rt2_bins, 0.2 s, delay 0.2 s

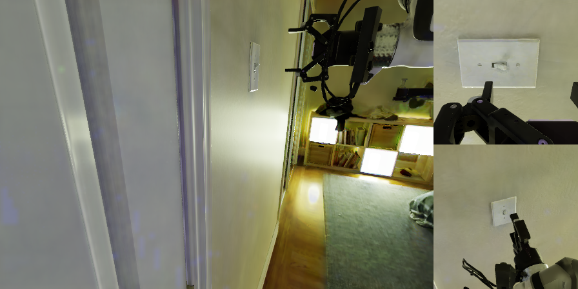R 671 -27 385, 96 29 -1, 1 0 100, 83. Camera 411 533 326, 63 -71 -31, -75 -66 0

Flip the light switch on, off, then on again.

1 128 128 128 128 128 128 1
